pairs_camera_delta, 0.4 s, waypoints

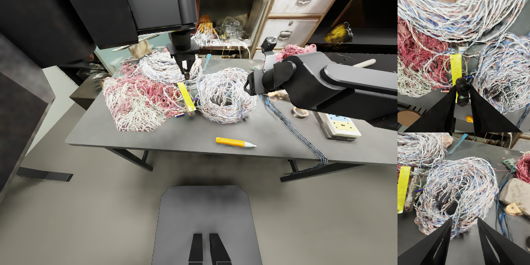R 195 -168 408, -15 -18 97, 97 -21 11, 46. L -57 -258 462, -2 42 91, 93 -31 17, 25. Base. Camera 396, -1 -51 -86

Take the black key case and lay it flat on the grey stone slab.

R: position x=-49 y=-3 z=+0 rotation rx=+4.9 ry=-1.9 rz=-0.1 grip=+1 | L: position x=+3 y=+2 z=+3 rotation rx=-0.2 ry=+0.0 rz=-0.1 grip=-4
